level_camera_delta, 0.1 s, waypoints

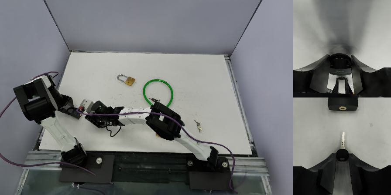R -297 905 417, -75 60 29, 36 0 93, 24. L -453 906 480, 2 100 -3, 39 2 92, 42. Camera 925, 0 85 53, 100 1 0

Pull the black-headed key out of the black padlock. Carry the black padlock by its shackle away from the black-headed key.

R505487500501501502489 L501492507502500498489
